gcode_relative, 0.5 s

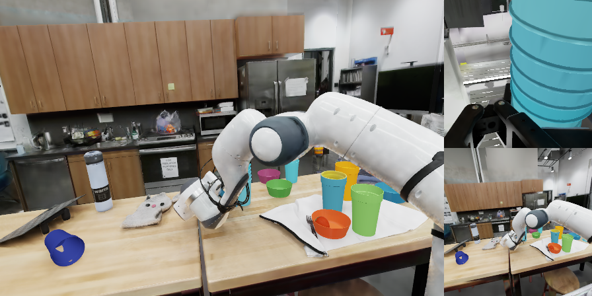R 675 149 203, 32 -86 38, 94 35 -1, 71. Camera -199 452 489, 94 -23 -24, -26 -96 -8

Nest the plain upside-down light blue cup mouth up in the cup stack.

G91 G1 X0.4 Y0.1 Z0.2 A-0.3 B0.1 C0.1 S88.0
